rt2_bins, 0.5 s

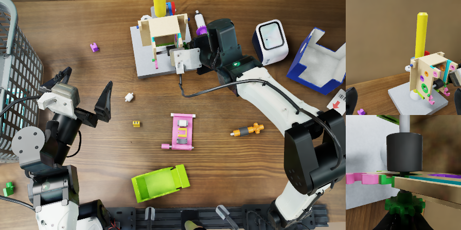R 477 -19 151, 63 44 -64, 66 13 74, 14. L 306 223 316, 93 -36 -1, -36 -93 -1, 94. Camera 44 41 903, 29 0 -96, -2 -100 0

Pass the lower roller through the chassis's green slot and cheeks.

0 131 129 127 132 97 128 255 128 128 128 128 128 128 21
